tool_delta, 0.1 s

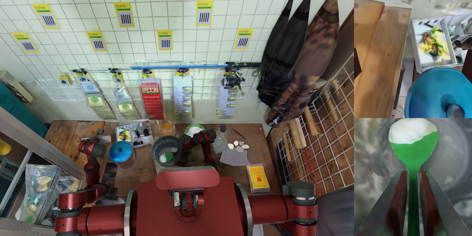R -39 1132 482, -41 91 8, 18 -1 98, 11. L -433 1025 563, -2 80 60, 100 -3 8, 92. Camera 1267, -2 83 55, 100 3 0

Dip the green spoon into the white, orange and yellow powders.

R500501499500500500514
